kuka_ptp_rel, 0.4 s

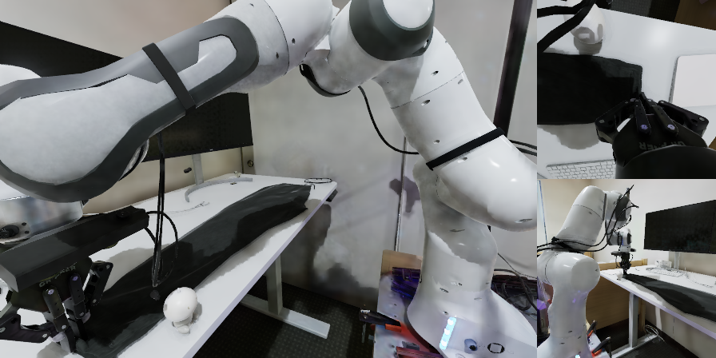R joints 21 29 24 -93 -13 120 42, 504 450 23, -1 0 -100, -14 99 0, 9. Camera 133 525 300, 48 -84 -24, -87 -48 -4

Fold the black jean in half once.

PTP_REL {A1 0.41, A2 -0.05, A3 -0.46, A4 0.01, A5 0.12, A6 0.05, A7 -0.08}
GRIP(0.0)
